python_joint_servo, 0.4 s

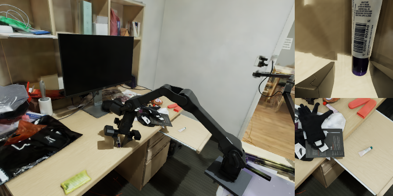R joints 21 146 109 -43 -15 46, 460 223 19, 6 31 -95, -41 -86 -30, 37. Camera -72 600 591, 63 -65 -41, -68 -73 11
arm.servo_j([0.358, 2.556, 1.902, -0.751, -0.269, 0.811])
arm.gripper.move(0.037)

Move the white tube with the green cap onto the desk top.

arm.servo_j([0.359, 2.531, 1.908, -0.794, -0.257, 0.816])
arm.gripper.move(0.042)
